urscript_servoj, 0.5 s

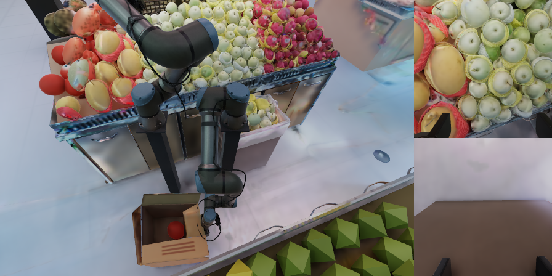R joints -272 -214 -61 6 81 -105, -421 -52 325, -3 12 -99, -97 -23 0, 87. L joints -45 -53 -110 -86 72 41, 367 296 1469, 47 1 -88, 1 -100 0, 88. Camera -745 -70 1891, 59 -1 -80, -1 -100 0
servoj([-4.7458, -3.7337, -1.0588, 0.1029, 1.4176, -1.8409]) # right
rq_move(1) # right
servoj([-0.7868, -0.9307, -1.9175, -1.5088, 1.2630, 0.7092]) # left
rq_move(0) # left

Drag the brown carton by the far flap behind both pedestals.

servoj([-4.7289, -3.7334, -1.0750, 0.1176, 1.4176, -1.7994]) # right
rq_move(0) # right
